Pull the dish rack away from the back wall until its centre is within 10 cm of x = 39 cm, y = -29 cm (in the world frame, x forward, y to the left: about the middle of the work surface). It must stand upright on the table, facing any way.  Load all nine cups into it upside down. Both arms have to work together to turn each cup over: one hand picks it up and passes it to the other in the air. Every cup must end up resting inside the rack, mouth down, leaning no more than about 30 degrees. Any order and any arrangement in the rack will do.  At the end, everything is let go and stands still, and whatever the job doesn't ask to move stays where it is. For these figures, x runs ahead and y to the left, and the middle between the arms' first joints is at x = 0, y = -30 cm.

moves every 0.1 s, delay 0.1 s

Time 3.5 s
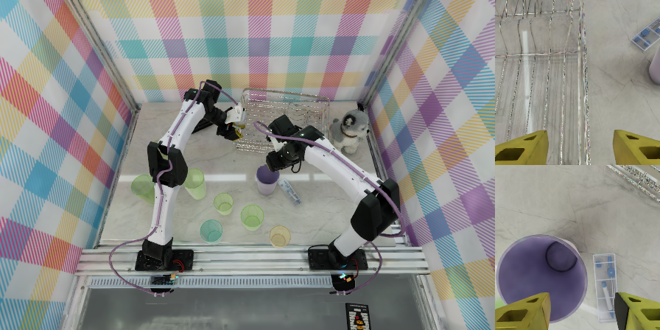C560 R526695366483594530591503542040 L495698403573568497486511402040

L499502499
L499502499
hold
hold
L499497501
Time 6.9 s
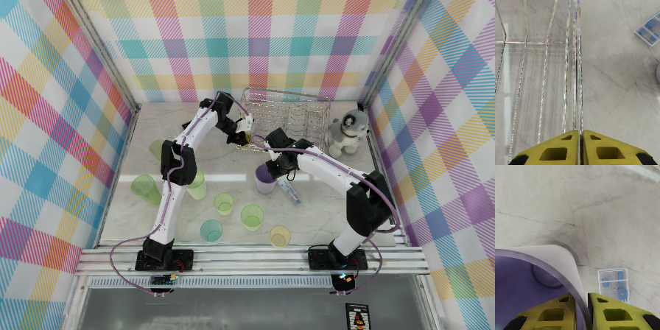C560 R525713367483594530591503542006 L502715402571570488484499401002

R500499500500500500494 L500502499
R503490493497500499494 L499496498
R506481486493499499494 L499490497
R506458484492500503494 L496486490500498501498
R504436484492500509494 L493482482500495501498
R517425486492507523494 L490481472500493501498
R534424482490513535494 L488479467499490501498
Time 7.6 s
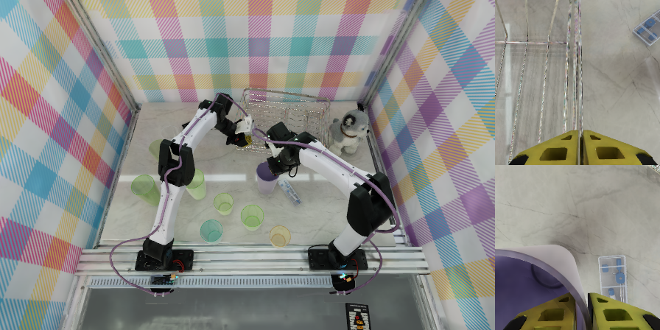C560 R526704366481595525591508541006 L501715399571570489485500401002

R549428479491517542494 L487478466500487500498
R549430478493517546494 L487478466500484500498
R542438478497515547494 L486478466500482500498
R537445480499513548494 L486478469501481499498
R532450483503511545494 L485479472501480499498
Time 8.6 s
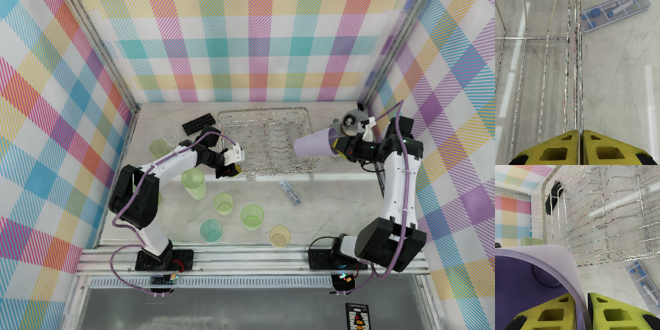C560 R569671366434552554560580496006 L491714366568573507511498401002

R497482490504500511494 L488491483502480497498
R493483491504499508494 L491496491502482496498
R490484491503498507494 L495499500502485496498
R490484491503498507494 L496500504501487496498
R491484491504498507494 L496499505500490496498
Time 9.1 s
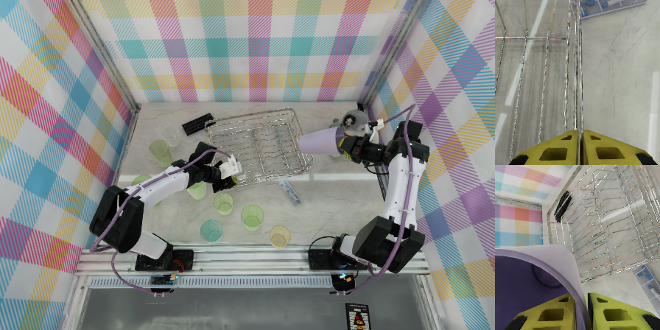C560 R572670366433548557555583494006 L488715358567573517525501403002

R491484491504498506494 L496499504500492497498
R492485492503498506494 L495499503500494498498
R494490494502498505494 L495499502500494498498
R496495497500499504494 L495499502500494498498
R498498498 L495499502500494498498
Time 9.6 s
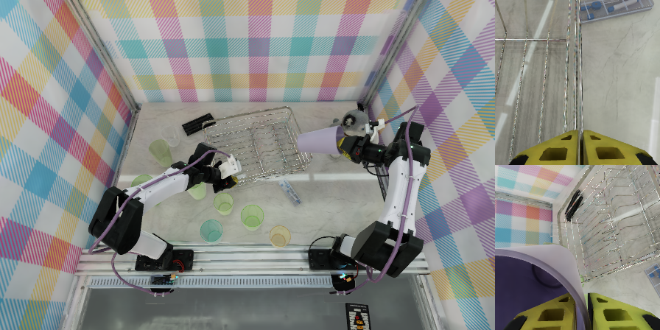C560 R570666364430542558551586499006 L488715358567572520528500404002

L495499502500494499498
L495499502500495499498
L495499502500495499498
L495499502500495499498
L495499501500495499498
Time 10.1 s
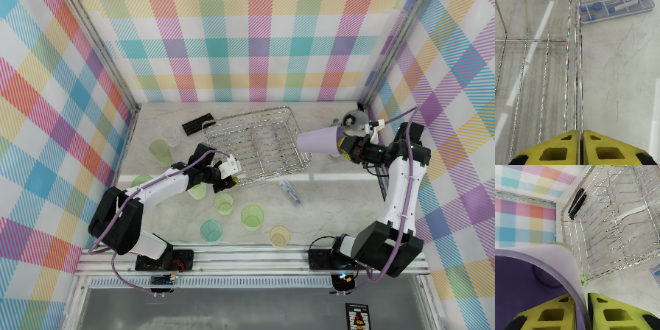C560 R569666364429541557549587499006 L488715358567571520528501404002

L496499501499496500499
L498499500
hold
hold
L498499501499499500522
L499499500499499500522
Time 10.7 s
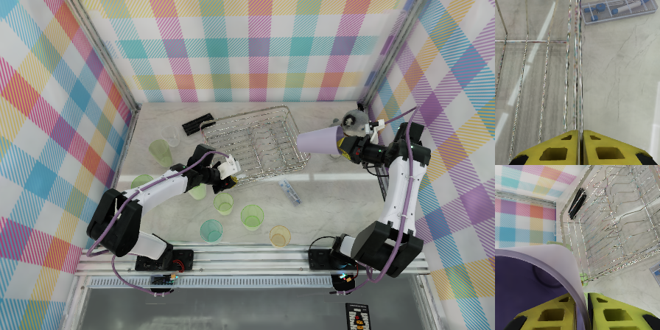C560 R569666364429541557549587499006 L487715358567571522531500405005

L500498500500500500516
L503495502504503499500
L504494503505504498500
L504493503505504498500
R495499507503501499494 L499485498502503499500
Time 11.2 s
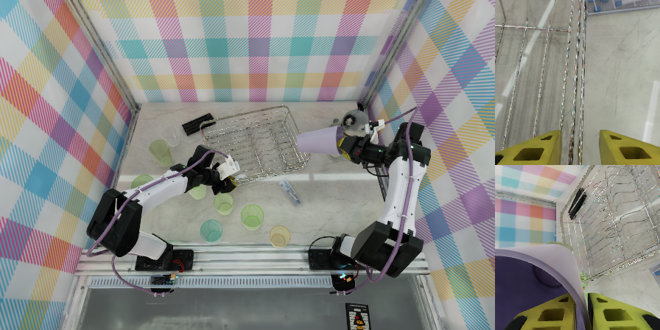C560 R569666363429541557549587499006 L486717357565573521535497406023

R488497514507502498494 L494476494499501499500
R472497519509501501494 L488459494497491494500
R457497522509499505494 L485444497495481490500
R443497525508498512494 L486432502494471481540
R436496528507498517494 L488427507493465475540
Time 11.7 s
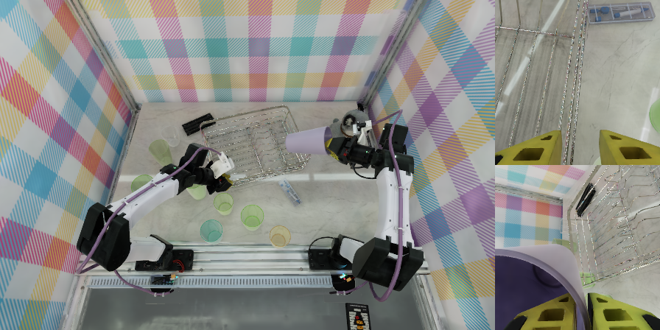C560 R558668364425537556545589502006 L482706355566570527543494410032

R430496527506497522494 L489435508489464471540
R428492526507496525494 L490444508486464468530
R433489523506496526494 L491453508484465465520
R434491521505495526494 L491459507484467463506
R443493517504495524494 L490462507484469461500
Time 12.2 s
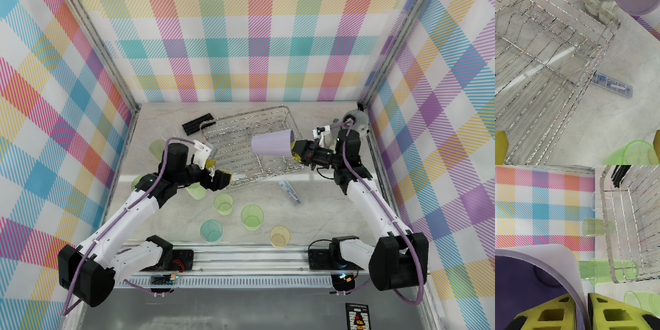C560 R529675367412520543522597500006 L477685354571551548568464436091

R452491513504496521494 L489459508484470459500
R468488510504498516494 L489455509486471457500
R477490506503499512494 L489453509487472455500
R487492505504501508494 L493455513488475454500
R492494505504502505494 L497457517488478452500
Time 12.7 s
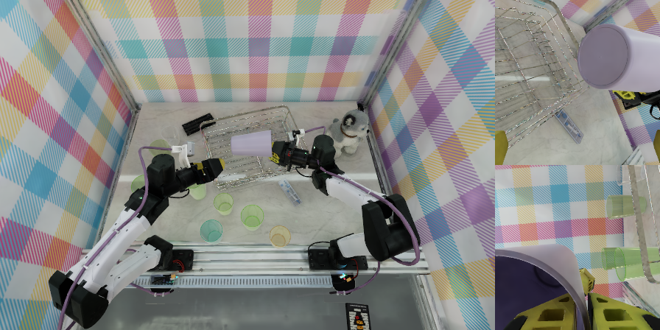C560 R513679368406507532505600493006 L473675353571531564558424472091

R495496506505503504494 L507465522490483453500
R496497506505503503494 L513471526491486454500
R496498506505503502494 L516477526493489460500
R496499506505503502494 L515481525495491466500
R497499505504503502494 L511485516496494475500
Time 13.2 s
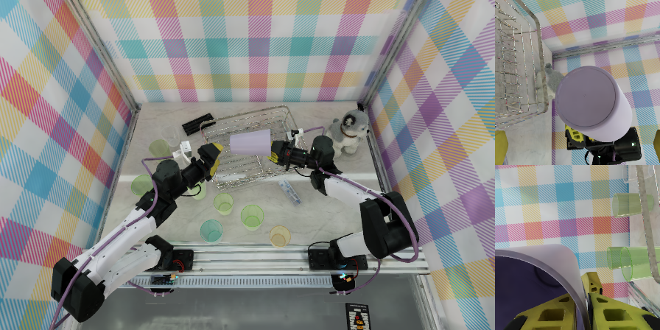C560 R512678368405504532502600494006 L479673360567513573518402500091

R499497504504503502494 L509485509498497481500
R500494503504502502494 L505484505501498487500
R500493502504501501494 L503488504502499491500
R500496501 L502490503503498494500
L502491503503498495500
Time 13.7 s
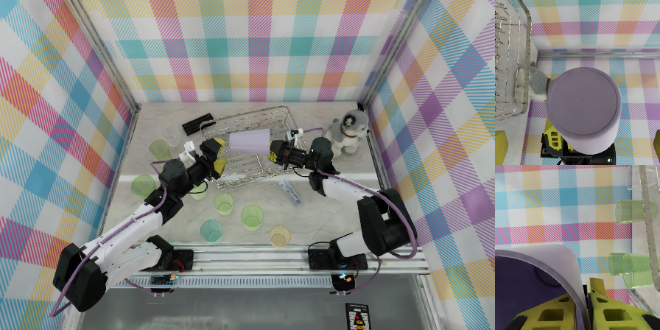C560 R512678369406502535501600497006 L481671362567507574505400505091

L501492503503498496500
L501492503503499497500
L501493503503499497500
L501494502502499498500
L500495501
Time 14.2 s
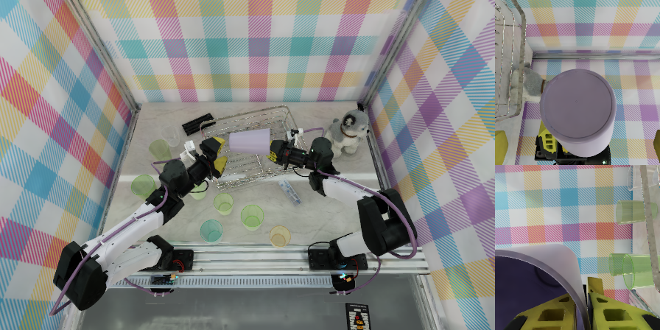C560 R512678370406502535501600497006 L482670362567504574503400503091

L500497500
hold
hold
hold
R493499496 L500499500501501500500
R486499492500498500494
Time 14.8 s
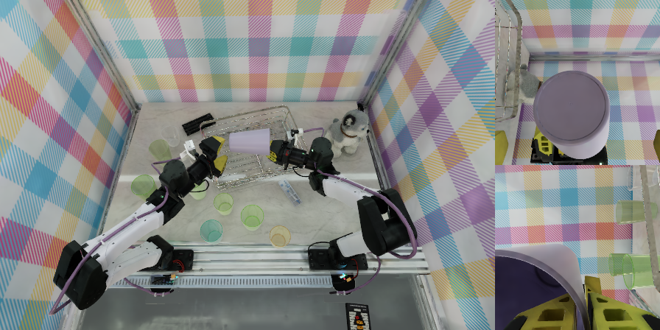C560 R511678369406502535501600497006 L482669363566503575502400503091

R479499487500497500494 L500501500
R477499484500496500494 L500504500
R482499486500496500494 L500505500
R486500488500496500494 L500506500
R494500495 L500505500
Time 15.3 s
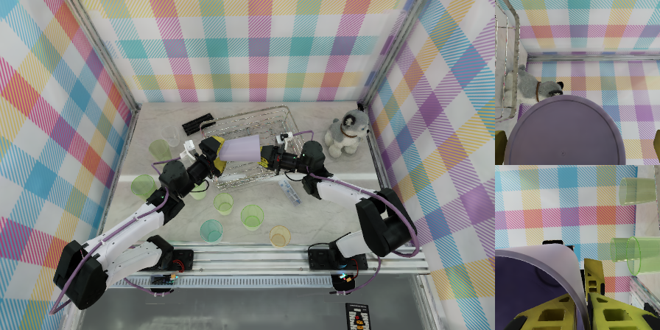C560 R503678363404502527501600497006 L482669363566502575501400502091

R497499499 L500504500
L500504500
L500504500
L501503500499500501460
L501502499499500501460
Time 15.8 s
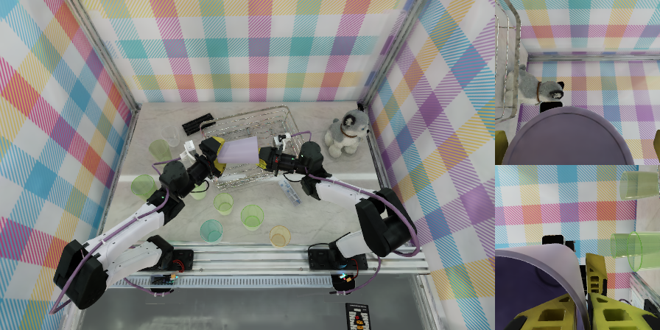C560 R502678362403502526501600497006 L482669363566502575501400502082

L501501500500500501460
L500499500500500500460
L500499500500500500460
L500499500500500500460
hold
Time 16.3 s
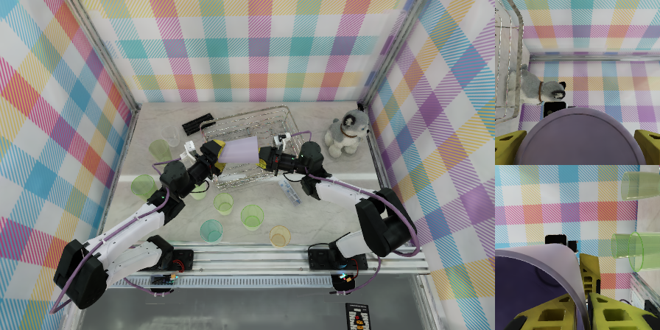C560 R502677362403501526501600498006 L482670363566503575501400502065

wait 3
R500501501500501499526
R500501501500501499526
R501501500500500500519
hold
R501500498
R501500498
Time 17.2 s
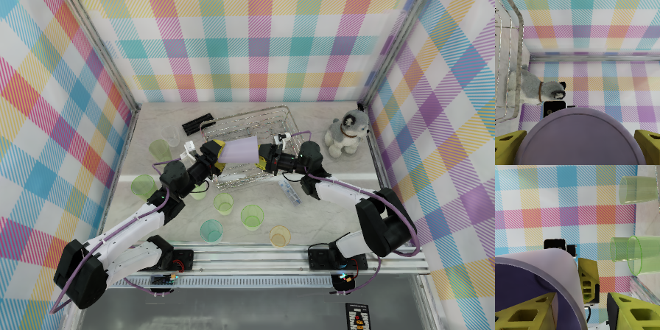C560 R502678363404502528501600497031 L482670363566503575502400503065

R509502492499495499500
R517505487497492499500
R533511489495496496500
R548517492493500493500 L500498500
R542533478495504478500 L501508507499500508490
R529549463497505464500 L502517515498500516490
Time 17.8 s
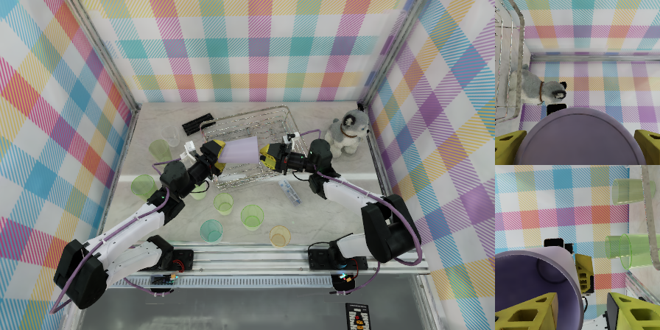C560 R512678363404506529505600495031 L482671363566504575502400503065

R513556451500501456509 L502522530499498526490
R508556451504499452509 L500522540501497534490
R508553458506496451505 L500521548503498541490
R511549462509495450500 L499521551504500546490
R513543465510493451500 L498522553504502549490
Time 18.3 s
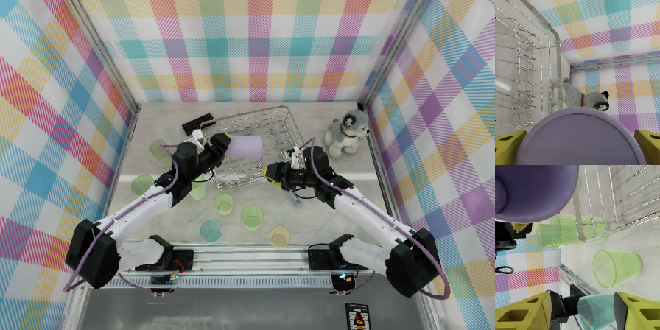C560 R513691347417547529550587503039 L484678376560526575536407504065

R514537467512491453500 L496524553504503551490
R514532469512489455500 L495526551502505552490
R514532472512488455500 L494527550501507552490
R514531478511486457500 L493527549499508552490
R514528484511484459500 L491527548498509552490
